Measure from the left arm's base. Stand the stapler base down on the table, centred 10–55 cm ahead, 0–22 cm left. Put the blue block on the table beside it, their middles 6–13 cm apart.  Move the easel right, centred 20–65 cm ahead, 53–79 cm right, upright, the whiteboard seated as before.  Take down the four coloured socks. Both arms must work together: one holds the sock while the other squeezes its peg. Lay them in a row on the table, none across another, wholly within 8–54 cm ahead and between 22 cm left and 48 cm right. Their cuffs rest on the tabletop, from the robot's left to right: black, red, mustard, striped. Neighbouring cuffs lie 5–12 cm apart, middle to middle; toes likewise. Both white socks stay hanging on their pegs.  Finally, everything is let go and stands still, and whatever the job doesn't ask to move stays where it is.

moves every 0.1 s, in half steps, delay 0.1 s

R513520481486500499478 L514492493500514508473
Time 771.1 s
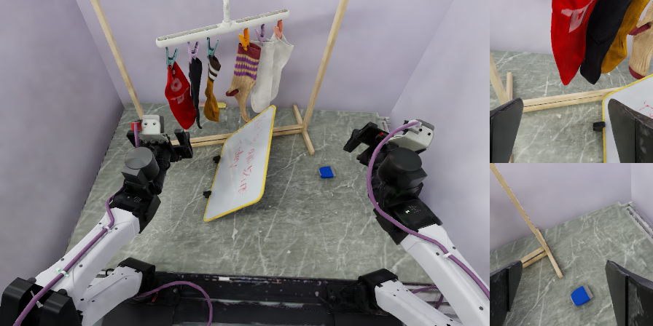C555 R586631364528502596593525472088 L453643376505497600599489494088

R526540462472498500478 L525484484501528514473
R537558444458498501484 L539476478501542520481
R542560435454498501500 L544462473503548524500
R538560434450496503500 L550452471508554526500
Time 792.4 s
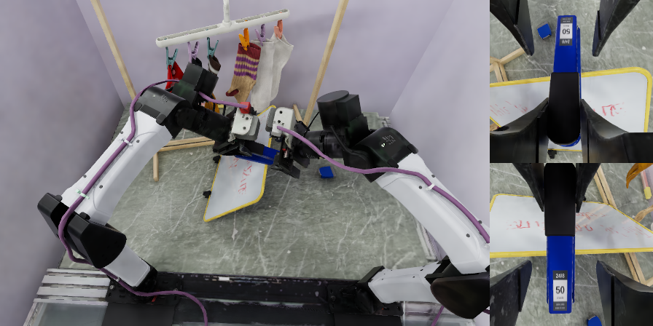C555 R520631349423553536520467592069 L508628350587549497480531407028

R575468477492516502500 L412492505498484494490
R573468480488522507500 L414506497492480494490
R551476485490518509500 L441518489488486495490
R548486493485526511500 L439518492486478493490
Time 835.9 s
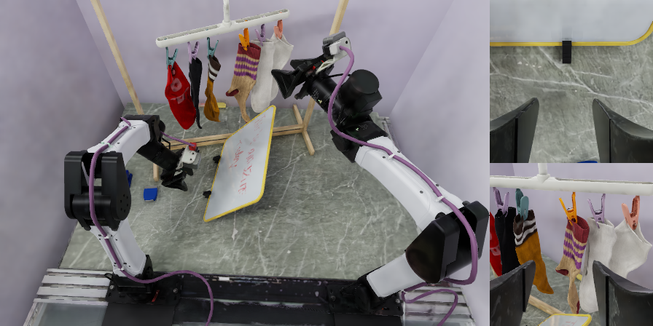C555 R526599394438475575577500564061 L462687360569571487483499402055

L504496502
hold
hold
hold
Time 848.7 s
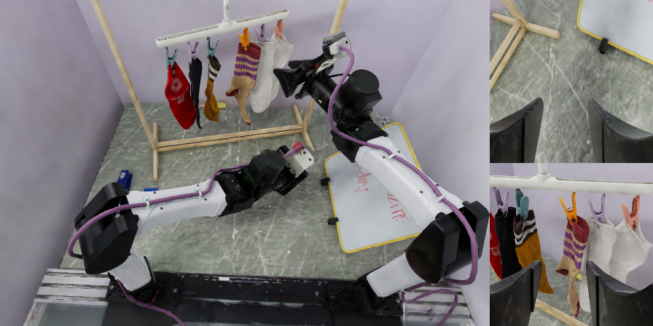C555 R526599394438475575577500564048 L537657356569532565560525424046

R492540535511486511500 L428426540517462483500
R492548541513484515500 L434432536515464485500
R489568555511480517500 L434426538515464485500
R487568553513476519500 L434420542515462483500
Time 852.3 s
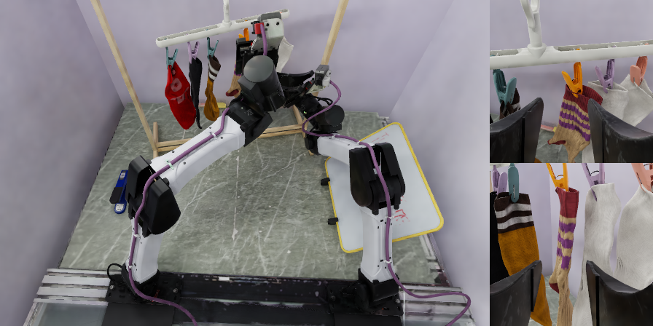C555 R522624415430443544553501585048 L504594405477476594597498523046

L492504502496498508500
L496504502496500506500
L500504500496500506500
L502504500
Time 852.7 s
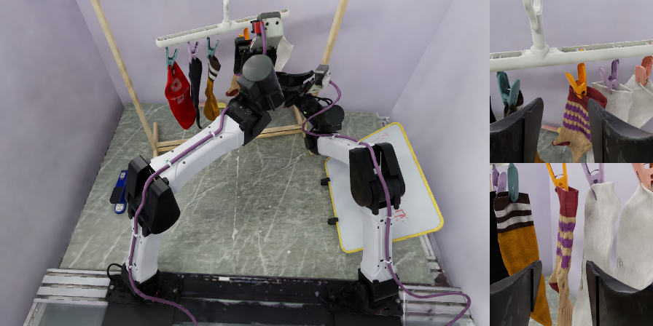C555 R522624415430444544553501585048 L503594406476476594597500525046

hold
hold
hold
hold
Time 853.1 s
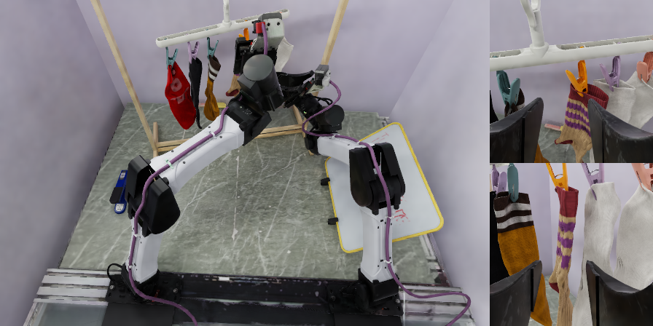C555 R522624415430444544553501585048 L503595406476477594597503525046

hold
hold
R475508512
R451518521
R447520523
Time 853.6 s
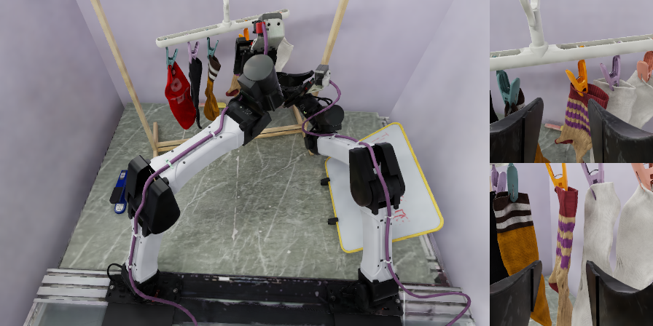C555 R521624416431443544553501585048 L503595406476477595597503525046

R439520524
R437512518
R443500517
R457496513
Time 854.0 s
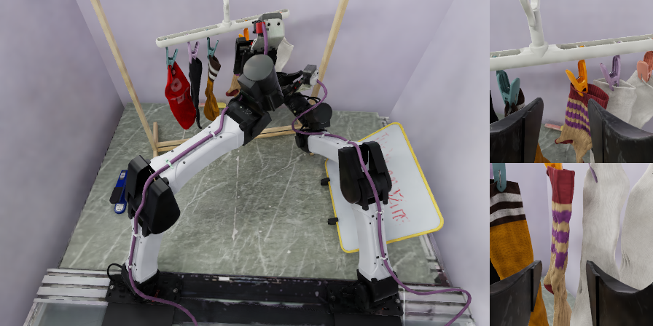C555 R514628420431444545553502585048 L503595406476477595597503525046

R465500512
R469502510
R469498510
R466500506
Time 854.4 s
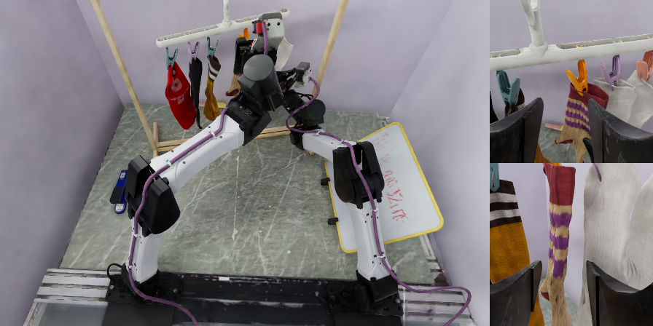C555 R511628423431444545554502584048 L503595406477477595597503525046

R466500504
R466500502
R468498504
R472498502
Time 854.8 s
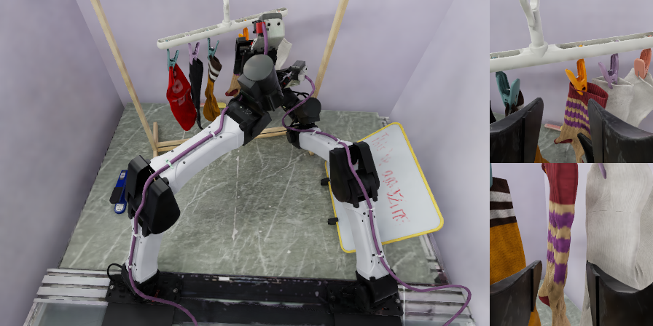C555 R508628425431444545554502584048 L503595406477477595597503525046

R478498497
R482498493
R484498493
R483496491
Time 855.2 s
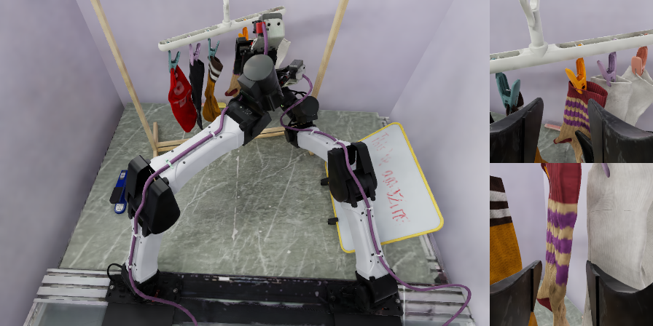C555 R507628426431444546554502584048 L503595406477477595597503525046

R483496491
R485496491
R490496493
R496496498
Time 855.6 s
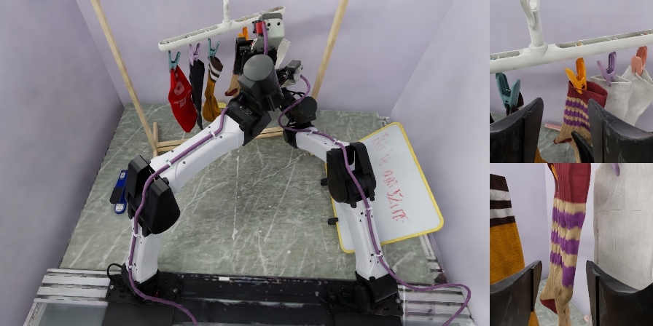C555 R505628425431444545554502584048 L503595406477477595597503525046

R502496500
R504496502
R504500502
hold
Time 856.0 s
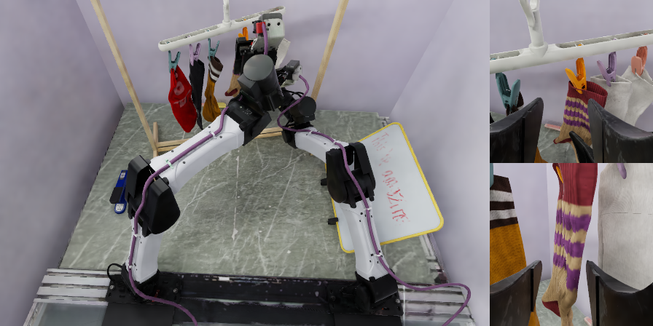C555 R504628425430444545554501584048 L503595406477477595597503525046

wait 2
R502500502500500502460
R502500500500500502460
R500500500500500502463
R500500500500500500492
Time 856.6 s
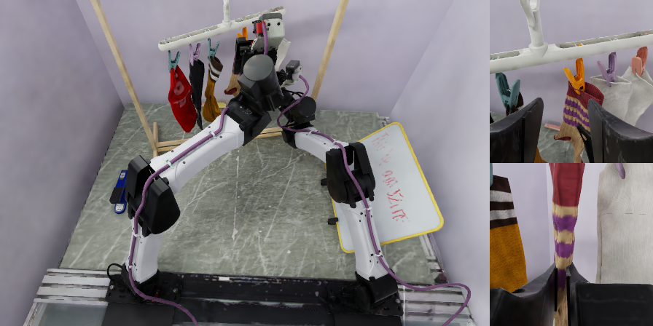C555 R504628425431444545554501584006 L503595406477477595597503525046

hold
hold
hold
R502500496500514500497
R502500492500530500497
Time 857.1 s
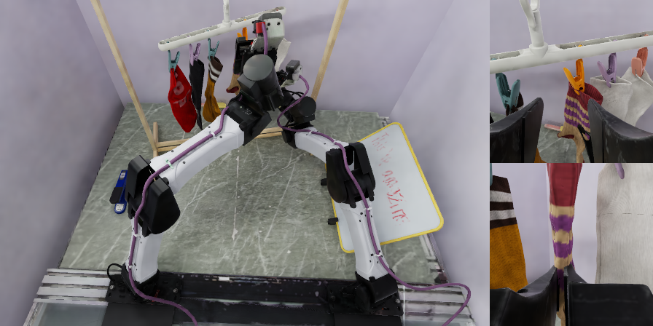C555 R505628425431444545554501584004 L503595406477477595597503525046

R505500490500544500497
R501494480500550498497
R501486480500554498497
R511484485502560498497
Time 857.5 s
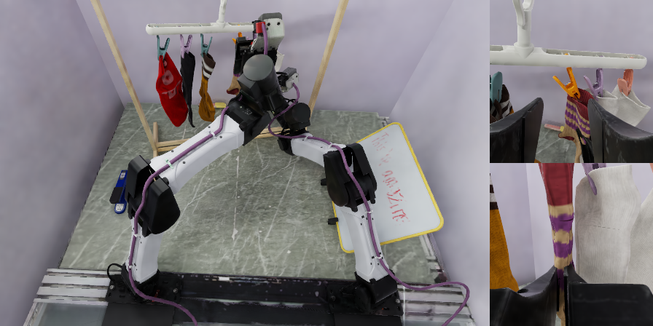C555 R504630423440444556567502574004 L503594406477477595597503525046

R518484493502546498497
R520486497502532498497
R520486497500518498497
R516488495500510498497
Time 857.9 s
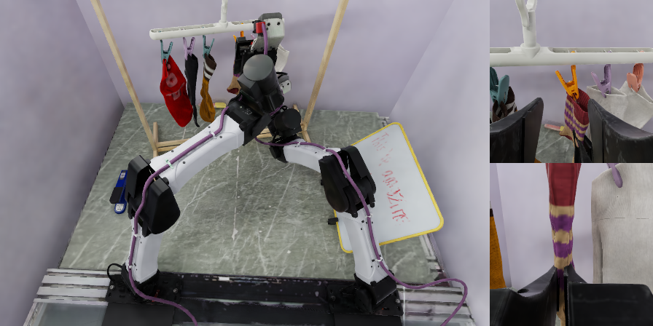C555 R503629422452443566580501560004 L503594406477477595597503525046

R512488491
R509488489
R505488490
R504488492
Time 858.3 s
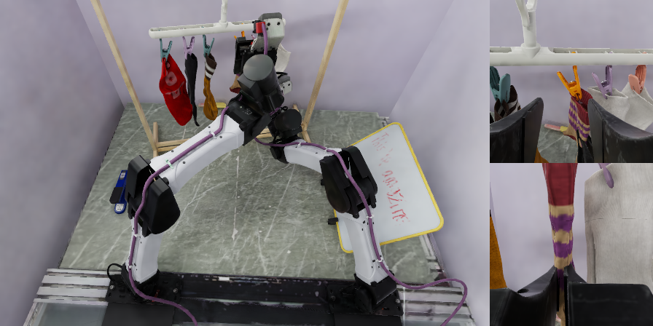C555 R504629422454444568582501557004 L503594406477477595597503525046

R500490496
R500492496
R498494498
R498496498
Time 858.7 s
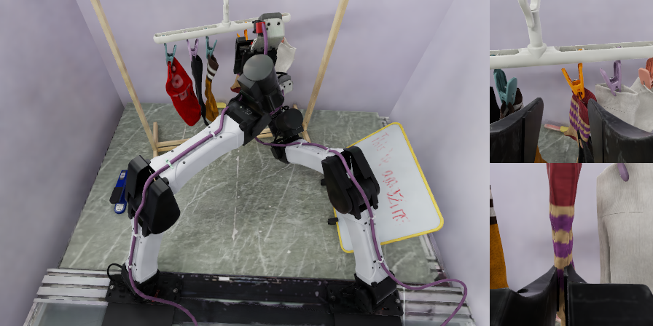C555 R505628422454444569583501556004 L503594406477477595597503525046

hold
hold
hold
hold
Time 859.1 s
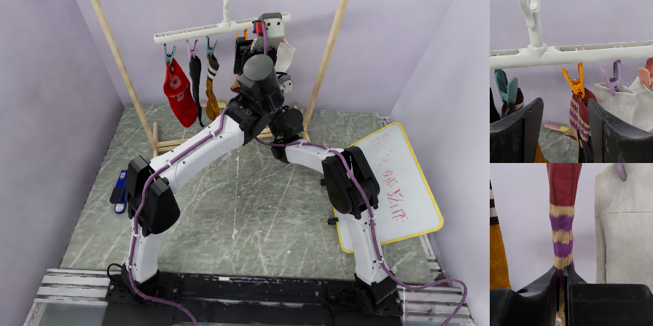C555 R505628422454444569583501556004 L503594406477477595597503525046

hold
hold
hold
L496510528
L493520555
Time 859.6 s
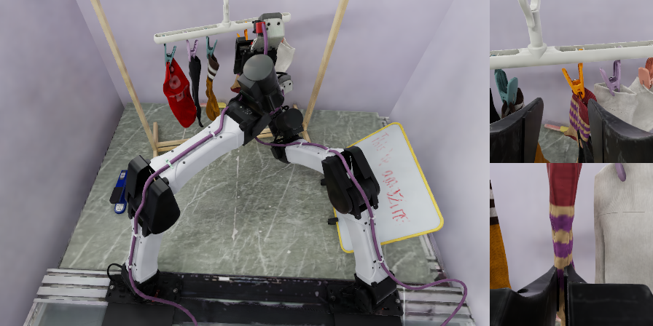C555 R505628422454444569583501556004 L503594406477477594597502524046

L494526566
L499550580494502504500
L513572579488504509500
L520576573487504511500
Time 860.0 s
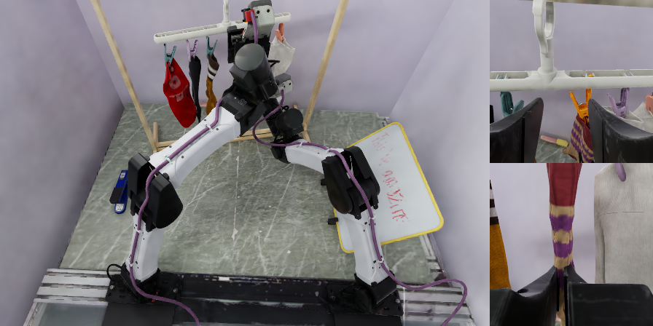C555 R505628422454444569583501556004 L499589411474473593597496526046

L520566561488504509500
L513556553490502507500
L509552548490502507500
L507550544490502507500
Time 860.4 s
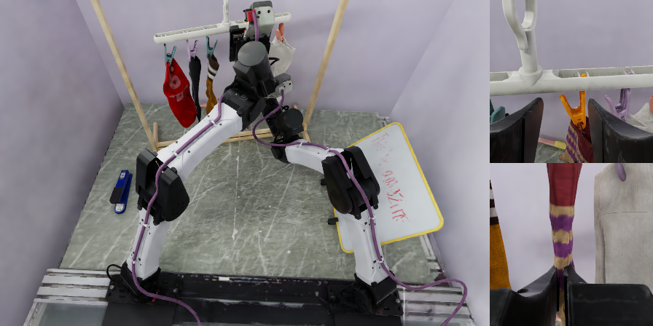C555 R505628422454444569583501556004 L500593418476474593597498524046

L507552544488502507500
L507554544488502507500
L507552546490500507500
L505552544490500507500
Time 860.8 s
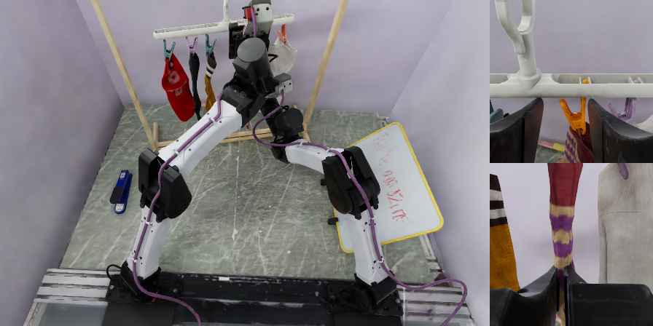C555 R505628422454444569583501556004 L500593420477474594597498524046

L502552540490500507500
L502548534490500507500
L504544526492500506500
L507542522492500506500
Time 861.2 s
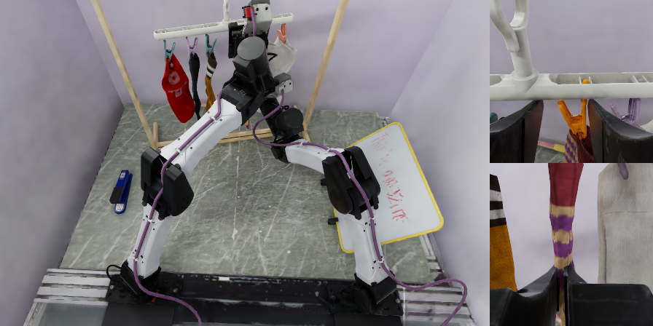C555 R505628422454444569583501556004 L499595423476475594597499524046

L507542522492500504500
L507540522492500504500
L507536518492500504500
L505524510494500502500
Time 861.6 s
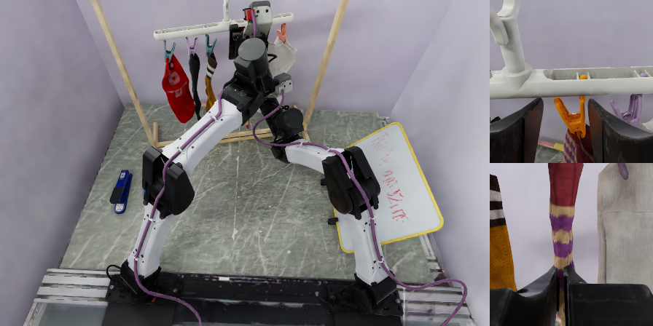C555 R505628422454444569583501556004 L500598425477476594597501524046

L502506500
L498492496
L498490494
L498490494
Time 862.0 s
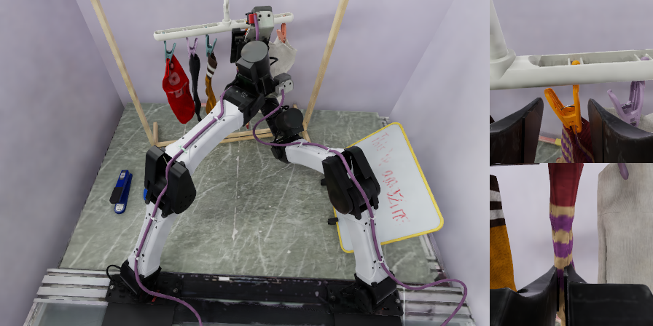C555 R505628422454444569583501556004 L501601426478478595597503523046

L498490494
L498490494
L498490494
L498490494
L498490496
L498492496
L498492496
L498498496
hold
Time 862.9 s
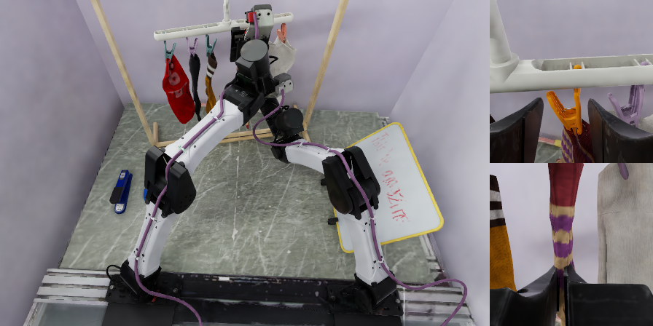C555 R505628422454444569583501556004 L501600426478478595597502523046

hold
R498502500 L500500498500498500460
R496502500 L502498500500500500460
R494504498 L504498500500500500464
R494504500 L504498502500498502483
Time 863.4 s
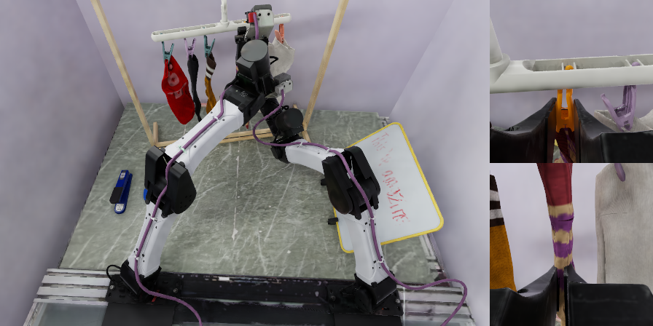C555 R505628421453444568582500557004 L501600426477478595597502523017

R496504500 L506498502500500502484
R498504502 L504500504502498502484
R498506502 L504506506
R498506502 L504508508
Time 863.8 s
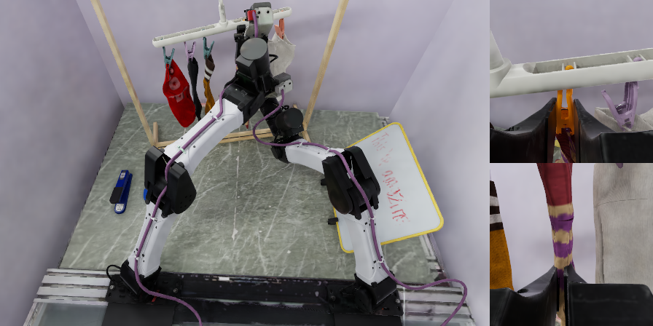C555 R505628421453444568582500557004 L500599425477478595597501524017

R498506502 L504508508
R498506502 L504508508
R498506502 L504508506
R498508502 L504510506
